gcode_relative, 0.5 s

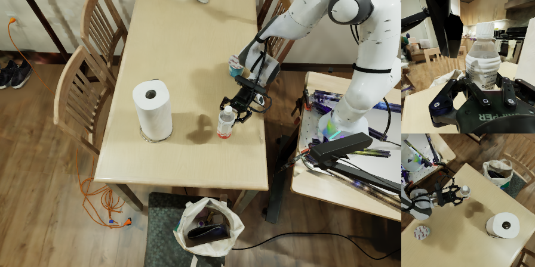R 483 181 149, 34 94 -6, 94 -34 -1, 58. Camera 436 758 1144, 12 -44 -89, -96 -28 1

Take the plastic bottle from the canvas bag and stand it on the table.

G91 G1 X0.2 Y-9.4 Z-10.6 A0.2 B-0.1 C-0.6 S17.3
